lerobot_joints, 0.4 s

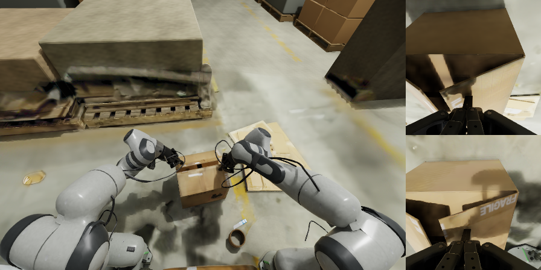R joints 4 -9 24 -131 37 125 79, 417 -56 284, -10 44 -89, -96 -27 -3, 0. L joints 1 -18 -11 -144 -52 127 -84, 439 177 286, 10 -61 -79, 97 24 -7, 0. Camera -51 47 1158, 63 1 -78, 6 -100 3
{"right_j1.pos": 4.0, "right_j2.pos": -8.9, "right_j3.pos": 23.8, "right_j4.pos": -131.3, "right_j5.pos": 37.3, "right_j6.pos": 125.2, "right_j7.pos": 79.2, "right_grip.pos": 0, "left_j1.pos": 0.5, "left_j2.pos": -18.4, "left_j3.pos": -10.9, "left_j4.pos": -144.4, "left_j5.pos": -52.4, "left_j6.pos": 126.8, "left_j7.pos": -83.8, "left_grip.pos": 0}

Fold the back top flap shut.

{"right_j1.pos": 4.0, "right_j2.pos": -1.4, "right_j3.pos": 24.4, "right_j4.pos": -130.3, "right_j5.pos": 36.5, "right_j6.pos": 129.5, "right_j7.pos": 77.2, "right_grip.pos": 0, "left_j1.pos": -2.3, "left_j2.pos": -18.5, "left_j3.pos": -13.1, "left_j4.pos": -152.1, "left_j5.pos": -62.0, "left_j6.pos": 138.0, "left_j7.pos": -76.6, "left_grip.pos": 0}
